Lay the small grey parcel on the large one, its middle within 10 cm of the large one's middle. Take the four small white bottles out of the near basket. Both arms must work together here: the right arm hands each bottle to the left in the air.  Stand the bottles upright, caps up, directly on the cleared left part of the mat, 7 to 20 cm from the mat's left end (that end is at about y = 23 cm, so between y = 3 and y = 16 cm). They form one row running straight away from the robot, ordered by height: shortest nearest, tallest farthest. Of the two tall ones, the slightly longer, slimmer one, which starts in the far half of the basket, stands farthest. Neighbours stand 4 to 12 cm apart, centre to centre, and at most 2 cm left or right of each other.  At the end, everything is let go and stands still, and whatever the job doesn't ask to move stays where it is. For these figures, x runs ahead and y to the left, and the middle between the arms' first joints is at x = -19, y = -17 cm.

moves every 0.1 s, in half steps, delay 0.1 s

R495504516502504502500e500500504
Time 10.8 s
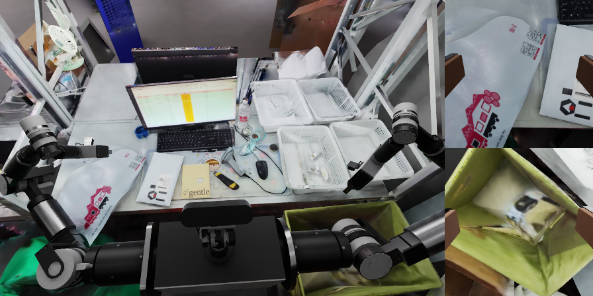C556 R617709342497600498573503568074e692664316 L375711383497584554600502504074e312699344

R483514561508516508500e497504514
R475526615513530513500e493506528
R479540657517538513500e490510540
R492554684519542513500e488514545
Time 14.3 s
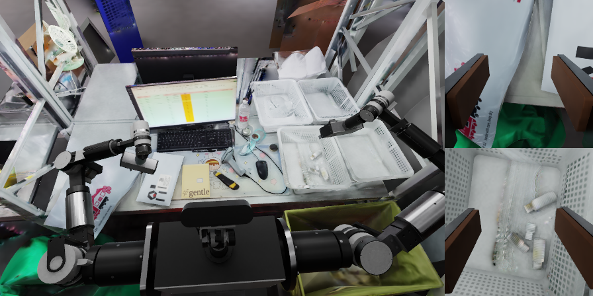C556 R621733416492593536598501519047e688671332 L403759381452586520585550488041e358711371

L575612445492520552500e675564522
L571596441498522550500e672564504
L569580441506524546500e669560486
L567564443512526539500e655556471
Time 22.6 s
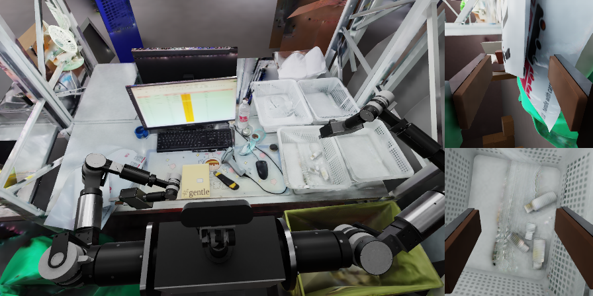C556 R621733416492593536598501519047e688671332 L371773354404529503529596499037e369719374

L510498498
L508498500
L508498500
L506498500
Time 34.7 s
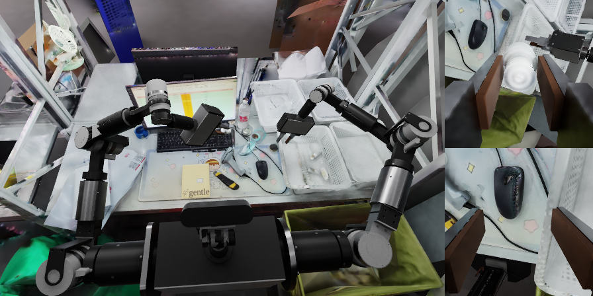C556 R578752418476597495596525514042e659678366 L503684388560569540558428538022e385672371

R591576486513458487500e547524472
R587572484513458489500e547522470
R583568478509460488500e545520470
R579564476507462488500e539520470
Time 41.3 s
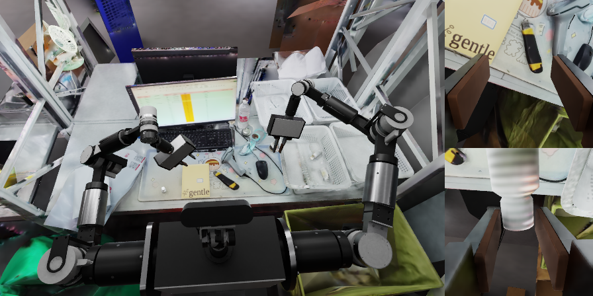C556 R558734397480589458598519494022e637672376 L468728383535590526576456549041e372706376

R428442495484532499490 L550436506509496488500
R428442495486530499490 L552436508509494486500
R428444495486530499490 L552436506509494486500
R428444493484530499490 L550436506507496488500
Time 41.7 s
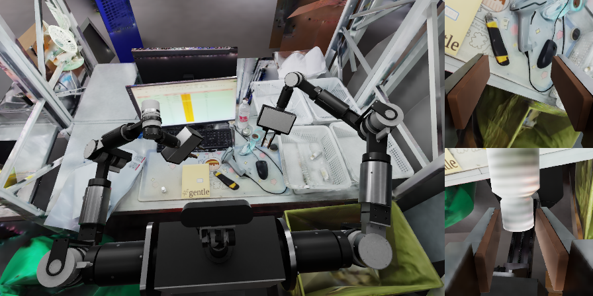C556 R542721396470583454593516467022e627669377 L479714385542584534569446549040e380697376

R428442493484530499490 L550436506507496488500
R428442495486530499490 L552436506509496488500
R428442495486530499490 L552436506509496488500
R428442495484530499490 L550436504509494488500
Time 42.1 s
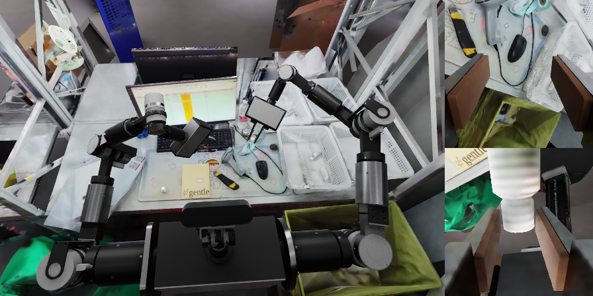C556 R526708395458578453582510444022e619666378 L490699387549578540562437547040e387688375

R430444493484530499490 L550436504509494488500
R428444493484532497490e468500503 L552436506509496486500
R428442495484530497490e466504504 L550436506509496486500e521448485
R460468496492516502490 L526464503504498494500e509462488
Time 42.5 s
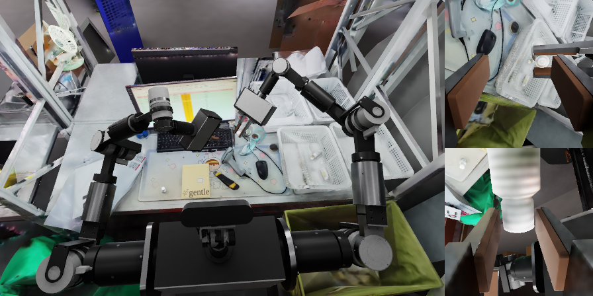C556 R510696394448572454566500425022e613664378 L502685388555569547553428545040e393680374

R494494498 L504492500
hold
hold
hold
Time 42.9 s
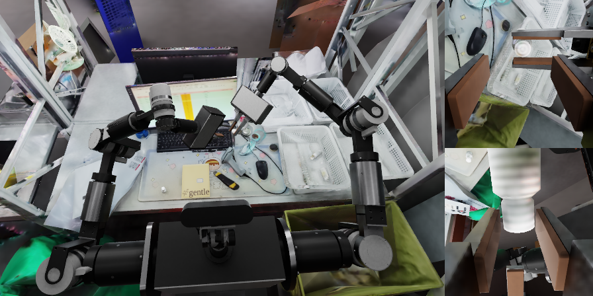C556 R509695394447572455565500424022e611663378 L502684388555569547553428545040e393677373

R490490492
R481478485
R479476485
R479476485e478502501
R479476483e478504503
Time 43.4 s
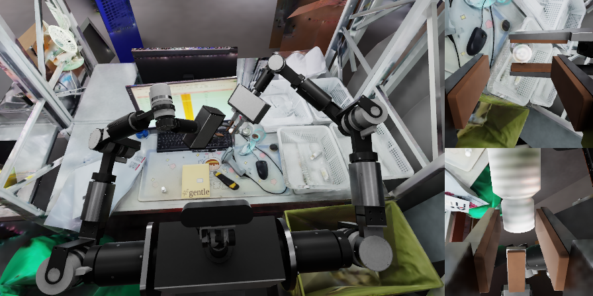C556 R505690390447572455565500424022e608662377 L502684388555569547553428545040e393677373

R479476483
R488486491
R496498498
hold
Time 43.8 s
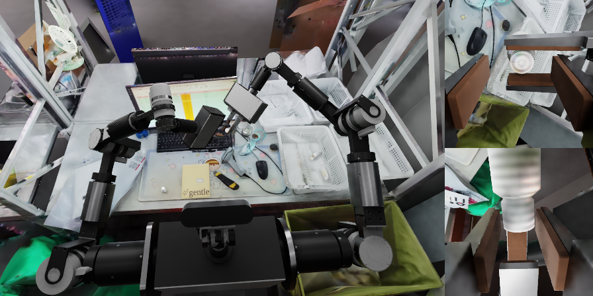C556 R502687388447572455565500424022e605662377 L502684388555569547553428545040e393677373

hold
hold
L500500500500500500460
L500500500500500500460
L500500500500500500484
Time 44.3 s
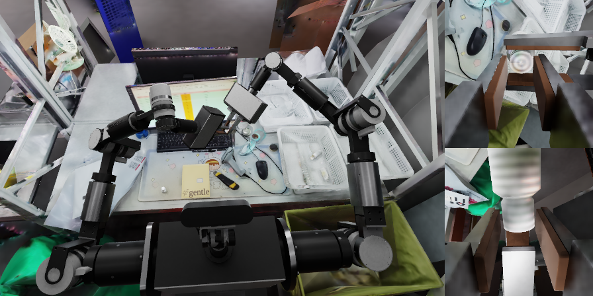C556 R502687388447572455565500424022e605662377 L502684388555569547553428545000e393677373

hold
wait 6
R506500506 L500500500500500500540
R512502509 L500500500500500500540
R512502509 L500500500500500500521
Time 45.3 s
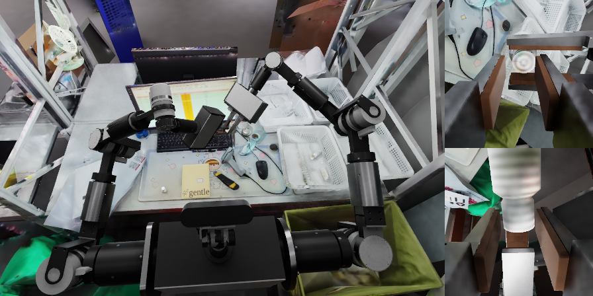C556 R503687389447572455565500424022e606662377 L502684388555569547553428545040e393676373

R510502508
R508502508 Le488484495
R508502508e498512506 Le486482495
R508502506e498514506
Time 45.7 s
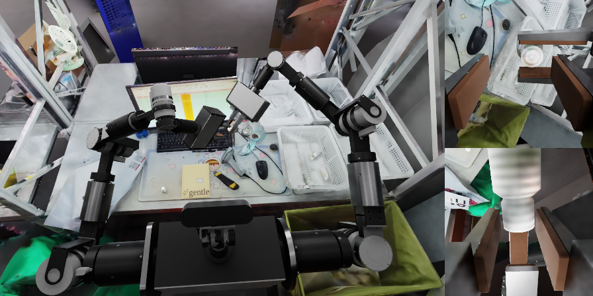C556 R505688391447572455565500424022e607663377 L502684388555569547553428545040e393675372

R506502506
R506502506
R504502504
R504500504 Le488484495
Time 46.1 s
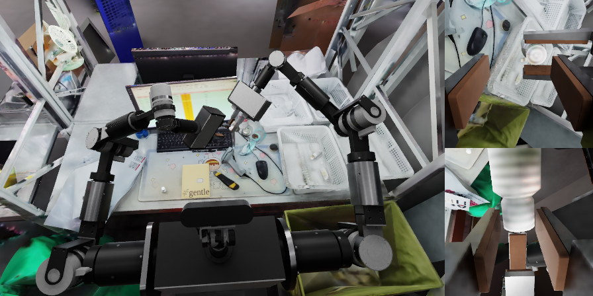C556 R506688392447572455565500424022e607664378 L503684388555569547553428545040e392674372

R504500504 Le488482495
R504502504
R504502502
R504500502
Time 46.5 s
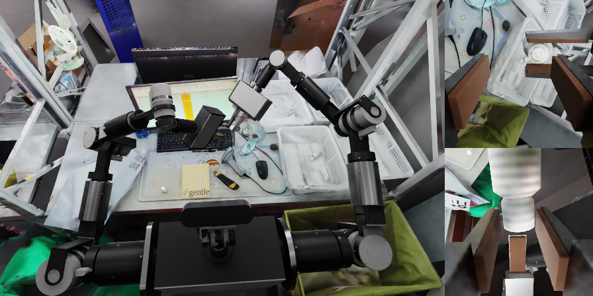C556 R507688393447572455565500424022e607664378 L502684388555569547553428545040e391673372

R504500504
R504502504
R504502504 Le490486496
R504502504 Le490484496
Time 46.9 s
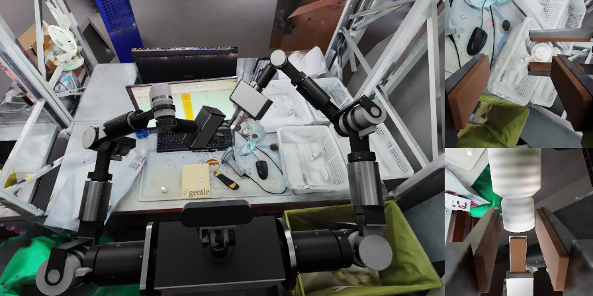C556 R507688393447572455565500424022e608664378 L503684388555569547553428545040e390672371

R504502502
R504500502
R504500504
R504502504
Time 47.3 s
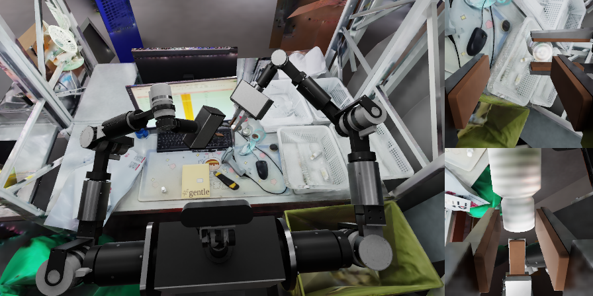C556 R508688394447572455565500424022e608665378 L502684388555569547553428545040e390671371

hold
hold
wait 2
R512514509504500498490e508502500
R542556534514500493490e538510502
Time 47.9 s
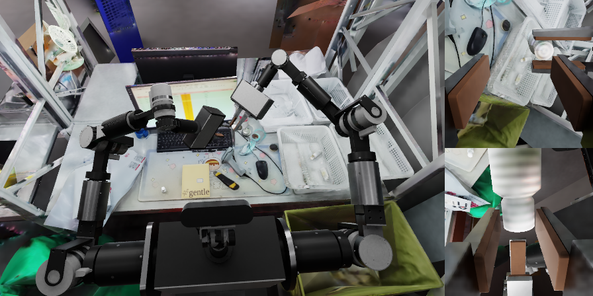C556 R510690395447573456565501424022e612666378 L503684388555569547553428545040e389671371

R587608564527500487490e574522501
R634652580535498482490e610532497
R678686582539492476490e635542486
R713706566541484472490e647548473
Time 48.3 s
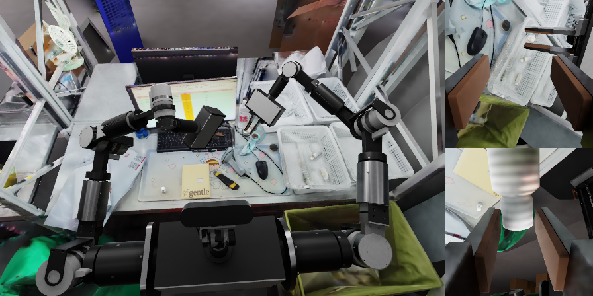C556 R538722412460588476569512428022e631672376 L503684388555569547553428545040e389671371

R734710539538476468490e652552455
R740702505532470465490e645552443
R726684472525464469490e633550430
R699658449517462473490e615544427
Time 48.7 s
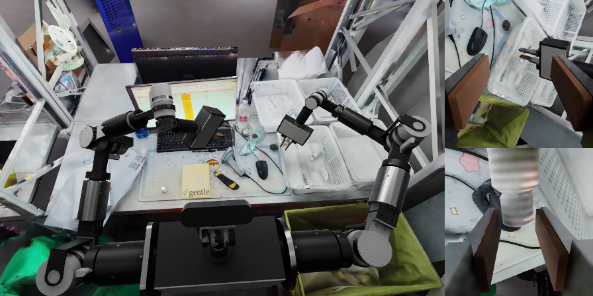C556 R589767414487599496586509451022e661682366 L503684388555569547553428545040e389671371

R659626437509466478490e591534432
R611588441505474484490e565524443
R562548461502484492490e538514466
R521516485502494498490e515504485
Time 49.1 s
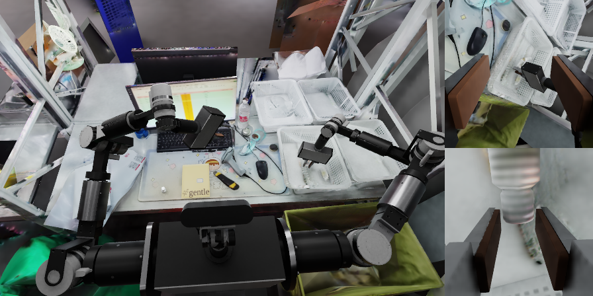C556 R614787403500600500595500470022e677688355 L503684388555569547553428545040e389671371

R504502498
hold
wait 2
R500512500
R500524500
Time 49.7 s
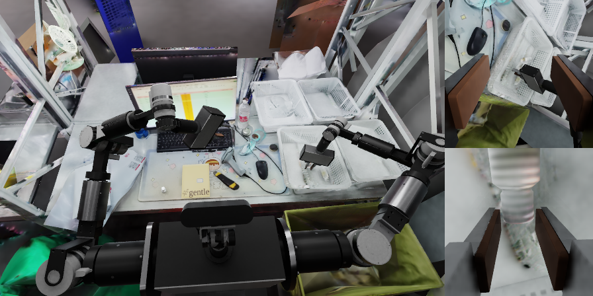C556 R615788403500600501596500470022e678689353 L503684388555569547553428545040e389671371

R500528498
R500518500
R500518500
R500524500
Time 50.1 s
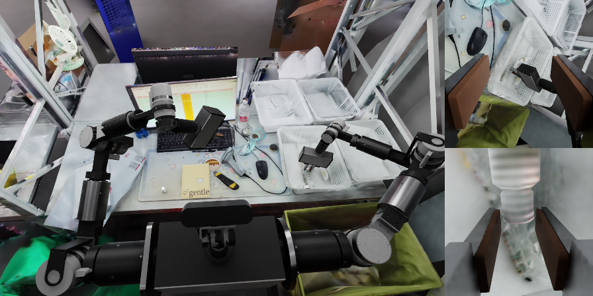C556 R615793403500600501596500470022e678691354 L503684388555569547553428545040e389671371

R500518498
R500512498
R500506500498500500521
R500502500498500500521
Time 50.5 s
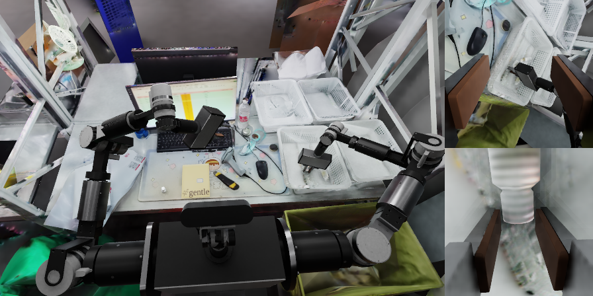C556 R615796403500600500595500470031e677692355 L503684388555569547553428545040e389671371

R500500500500500500511
hold
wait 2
R505484520
R512470541
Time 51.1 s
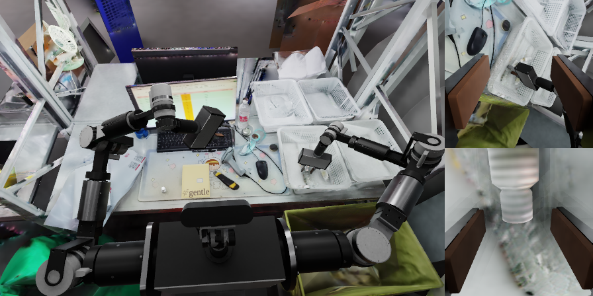C556 R616795405500600500595500470042e677692355 L503684388555569547553428545040e389671371

R514466547
R514466547
R507480526
R500494506
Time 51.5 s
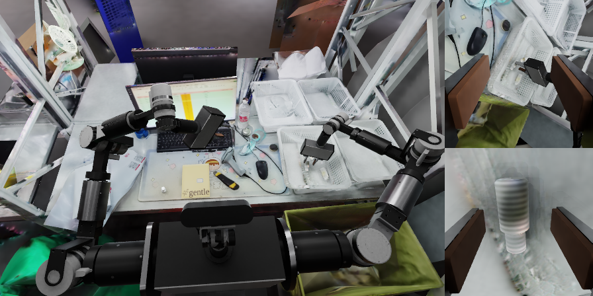C556 R618789413500600500595500470042e675690356 L503684388555569547553428545040e389671371

hold
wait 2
R500512502500498500500
R500524504500496500500
R500528504500494500500
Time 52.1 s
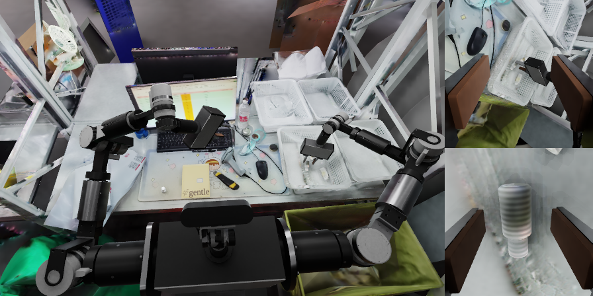C556 R618791414500600500596500472042e675691357 L503684388555569547553428545040e389671371

R500528504500494500500
R500522502
R500516500
R500512500
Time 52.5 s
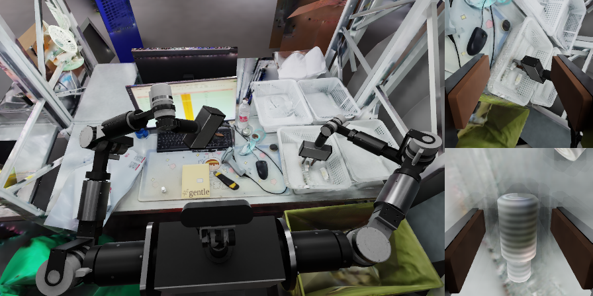C556 R618796414500600500597500474042e674693358 L503684388555569547553428545040e389671371

R500506500500498500460
R500502500500498500460
R500500500500500500478
R500500500500500500478
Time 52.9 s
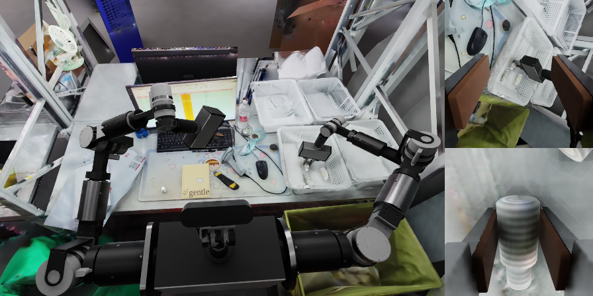C556 R618797414500600500597500475023e674692358 L503684388555569547553428545040e389671371

R500502500500500500479
R494456498498502500490
R488408497
R456408496496506506490
R430422491490510510490
R422430488488510507490
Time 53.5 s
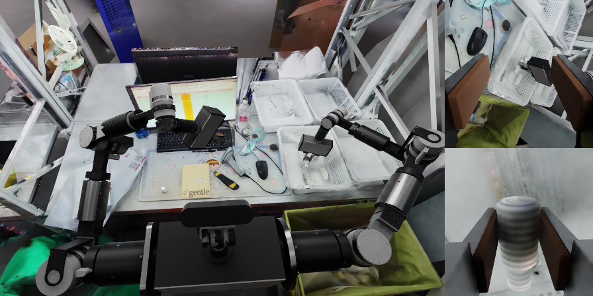C556 R609778412496600494595502470023e671687360 L503684388555569547553428545040e389671371

R418432488488512507490
R419432486488512509490
R419434486488512509490
R418434488486512509490
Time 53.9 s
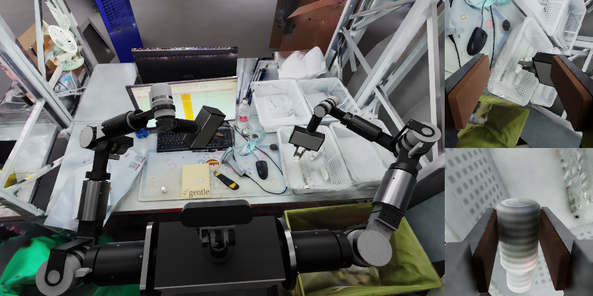C556 R591763409489598485592504461023e662683366 L503684388555569547553428545040e389671371

R419432486486512509490
R419432486488512507490
R419434486488510507490
R419434486488510509490
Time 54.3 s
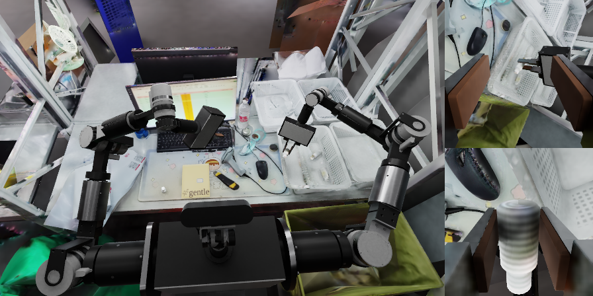C556 R573748405480595475587505452023e652679371 L503684388555569547553428545040e389671371

R419432486488512509490
R419432486486512509490
R419434486486512509490
R419434486488512507490
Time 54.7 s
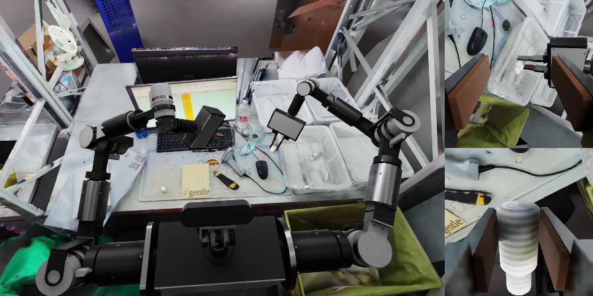C556 R555733402471590467582506443023e642675375 L503684388555569547553428545040e389671371

R419432484488510507490
R419432484488510509490
R419434486486512509490
R421434484486512509490
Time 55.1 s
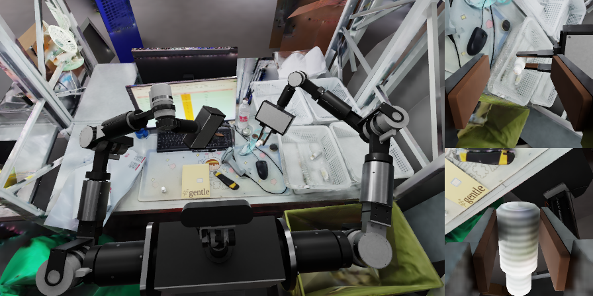C556 R537718399462584461576504435023e630672378 L503684388555569547553428545040e389671371

R419432484488512507490
R419432486488512507490
R419434484486512509490
R419434484486512509490
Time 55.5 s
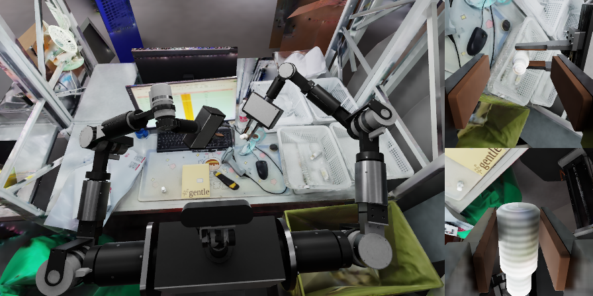C556 R519703396452576456569502427023e618669379 L503684388555569547553428545040e389671371

R419432484488510509490
R456462490494506504490
R492494498
hold
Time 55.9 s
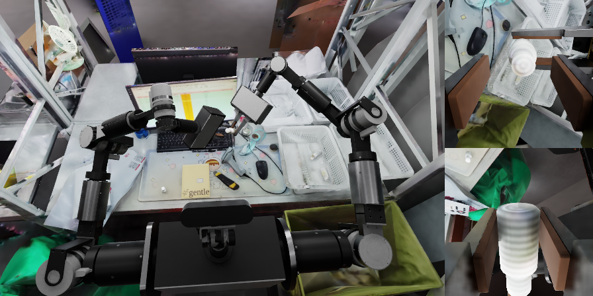C556 R509695394447572455565500424023e610667379 L503684388555569547553428545040e389671371

hold
R492492494
R485482487
R481480485
R481482487
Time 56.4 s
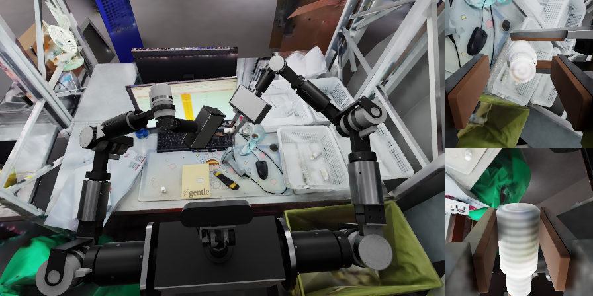C556 R506692392447572455565500424023e609665379 L503684388555569547553428545040e389671371

R483482487
R483480485
R490488492
hold
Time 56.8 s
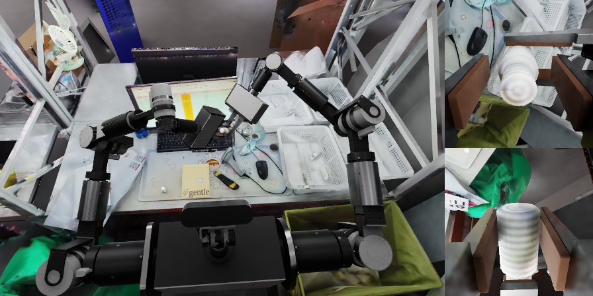C556 R503689389447572455565500424023e606664378 L503684388555569547553428545040e389671371

hold
hold
L500500500500500500460
L500500500500500500460
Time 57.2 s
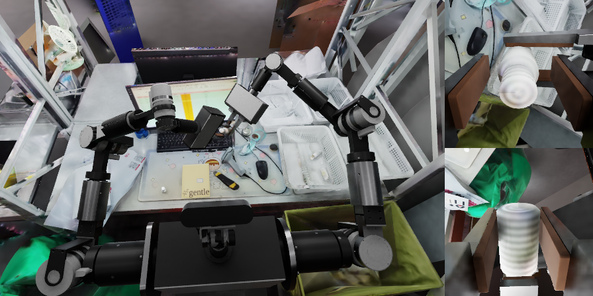C556 R503689389447572455565500424023e606663378 L502684388555569547553428545022e389671371

L500500500500500500479
L500500500500500500479
L500500500500500500479
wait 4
R500500500500500500525
R500500500500500500525
R500500500500500500514
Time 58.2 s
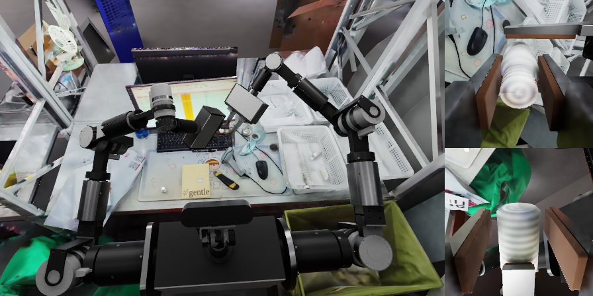C556 R503689389447572455565500424046e606663378 L502684388555569547553428545022e389671371

hold
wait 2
R521472517
R542444536
R523464523
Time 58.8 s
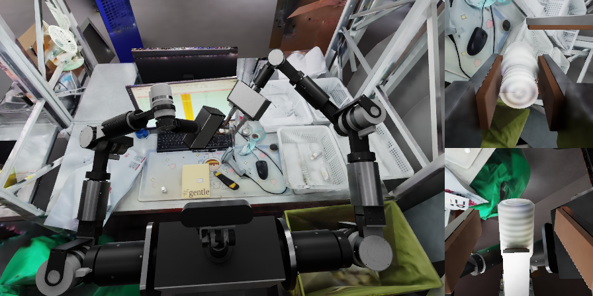C556 R508683393448572455565500424047e606662377 L502684388555569547553428545022e389671371

R502492504
hold
hold
R506508506502498500500e504502502
R527534523510498496500e522506503
